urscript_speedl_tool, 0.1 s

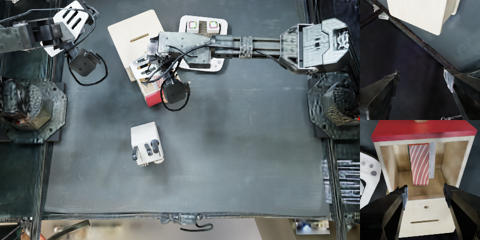R -76 832 368, -17 97 16, -91 -9 -41, 43. L -237 716 444, 31 76 58, -73 58 -37, 52. Camera 964, -1 97 25, 100 1 0

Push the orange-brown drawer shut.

speedl(in_tool([-0.003, 0.002, -0.005, 0.00, 0.00, 0.00]), a=5) # right
rq_move(88) # right
speedl(in_tool([0.000, 0.000, 0.000, 0.00, 0.00, 0.00]), a=5) # left
rq_move(49) # left
